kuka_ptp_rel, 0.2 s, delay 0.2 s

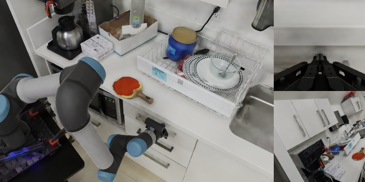R joints -240 -30 102 -186 -33 -63, 609 -375 -78, 83 23 -51, 27 -96 0, 1. Camera 43 -837 1016, 43 50 -75, 76 -65 0

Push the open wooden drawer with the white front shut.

PTP_REL {A1 -1.16, A2 -0.41, A3 1.14, A4 0.74, A5 0.91, A6 -1.63}
GRIP(41.1)
